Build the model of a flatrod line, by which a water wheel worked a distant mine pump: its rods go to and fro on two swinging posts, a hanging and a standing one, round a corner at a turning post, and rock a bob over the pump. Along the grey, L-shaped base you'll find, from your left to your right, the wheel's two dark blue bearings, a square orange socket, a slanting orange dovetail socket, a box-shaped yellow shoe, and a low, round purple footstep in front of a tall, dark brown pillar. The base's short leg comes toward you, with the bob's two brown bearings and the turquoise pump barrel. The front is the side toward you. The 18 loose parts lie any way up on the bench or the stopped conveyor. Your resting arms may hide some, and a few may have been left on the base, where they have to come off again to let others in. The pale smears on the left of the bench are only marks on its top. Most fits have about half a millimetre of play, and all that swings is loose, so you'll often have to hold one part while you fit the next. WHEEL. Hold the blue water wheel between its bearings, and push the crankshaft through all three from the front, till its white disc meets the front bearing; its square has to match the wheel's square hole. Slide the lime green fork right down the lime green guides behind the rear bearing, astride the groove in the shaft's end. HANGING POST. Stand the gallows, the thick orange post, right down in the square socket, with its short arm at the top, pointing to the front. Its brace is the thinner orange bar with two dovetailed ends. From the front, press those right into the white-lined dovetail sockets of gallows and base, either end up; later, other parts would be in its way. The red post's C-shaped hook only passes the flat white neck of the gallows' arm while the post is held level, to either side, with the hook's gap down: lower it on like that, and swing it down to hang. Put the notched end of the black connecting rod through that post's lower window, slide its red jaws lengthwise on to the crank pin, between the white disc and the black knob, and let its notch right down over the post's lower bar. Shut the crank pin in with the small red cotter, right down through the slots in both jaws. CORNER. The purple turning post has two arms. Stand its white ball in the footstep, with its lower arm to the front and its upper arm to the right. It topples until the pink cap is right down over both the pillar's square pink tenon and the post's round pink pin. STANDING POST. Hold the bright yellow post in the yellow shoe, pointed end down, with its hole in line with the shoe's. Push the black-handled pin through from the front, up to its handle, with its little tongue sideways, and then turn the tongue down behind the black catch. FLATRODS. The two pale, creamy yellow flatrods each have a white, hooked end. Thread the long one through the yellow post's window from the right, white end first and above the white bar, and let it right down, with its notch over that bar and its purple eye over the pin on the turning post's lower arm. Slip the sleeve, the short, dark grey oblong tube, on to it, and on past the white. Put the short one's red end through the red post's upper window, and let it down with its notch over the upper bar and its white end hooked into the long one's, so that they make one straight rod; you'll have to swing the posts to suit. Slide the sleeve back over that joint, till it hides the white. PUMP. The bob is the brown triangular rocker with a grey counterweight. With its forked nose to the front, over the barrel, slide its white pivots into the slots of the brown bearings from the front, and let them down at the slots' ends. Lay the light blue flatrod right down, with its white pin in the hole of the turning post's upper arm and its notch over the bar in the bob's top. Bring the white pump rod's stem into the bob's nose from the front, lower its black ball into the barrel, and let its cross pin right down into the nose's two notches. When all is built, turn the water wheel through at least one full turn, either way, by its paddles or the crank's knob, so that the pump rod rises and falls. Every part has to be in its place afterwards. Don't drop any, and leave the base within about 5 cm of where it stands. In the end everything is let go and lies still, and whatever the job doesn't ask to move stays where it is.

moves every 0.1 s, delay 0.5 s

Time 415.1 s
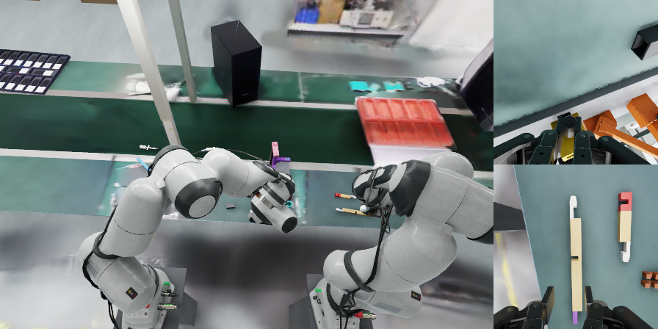C558 R638779367499600501519500598038e601621307 L510786395466563570410457496015e461649332

R503505501 L499499499500500503490
R501503500 L499499499500500503490
L499499499500500503490
L499499499500500503490
R499497500 L499499499500500503490
